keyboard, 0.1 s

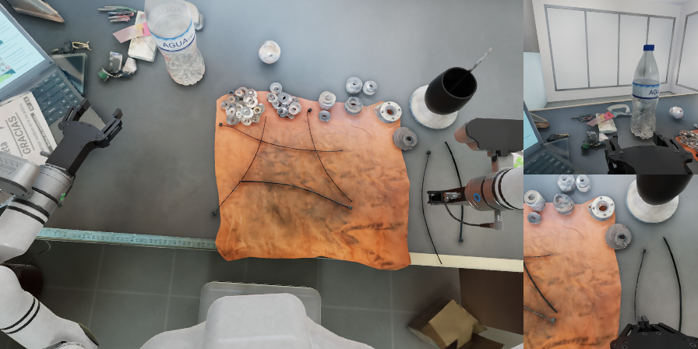R 354 685 134, -3 99 11, 100 3 -2, 4. L -297 606 288, 29 26 92, 95 0 -30, 62. Camera 739, 1 96 26, 100 -1 0

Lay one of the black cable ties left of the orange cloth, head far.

R> f10 z13
